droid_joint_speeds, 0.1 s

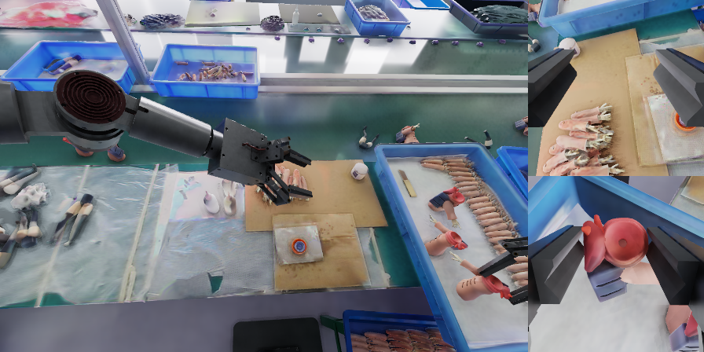R joints -104 28 121 -103 115 114 -89, 224 -373 112, -34 58 -74, 86 51 0, 44. L joints -5 54 25 -84 23 -25 -95, 426 3 197, 5 -81 -58, -98 9 -20, 57. Camera 205 115 563, 53 -6 -85, -5 -100 4

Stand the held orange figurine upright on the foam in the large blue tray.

[-0.04, -0.01, -0.02, 0.01, 0.00, -0.06, -0.04, 1.00, 0.00, 0.00, 0.00, 0.00, 0.00, 0.00, 0.00, 0.29]
